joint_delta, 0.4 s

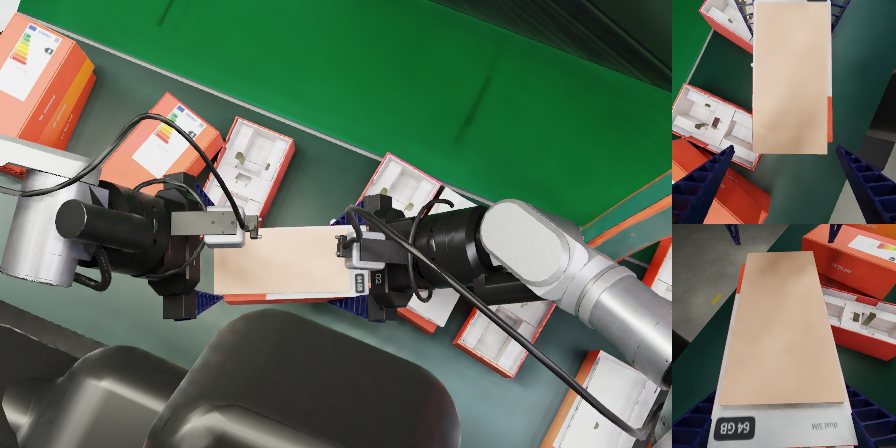R joints -67 -43 87 -85 49 -42 -3, 266 38 106, -33 73 -60, 91 41 1, 91. L joints -59 95 -87 -146 49 36 72, 215 171 166, 18 -42 -89, -91 -42 2, 102. Camera 123 -25 1175, 18 7 -98, 38 -92 0

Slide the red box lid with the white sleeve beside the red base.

R497506500506500498502489 L474471515490518563481501
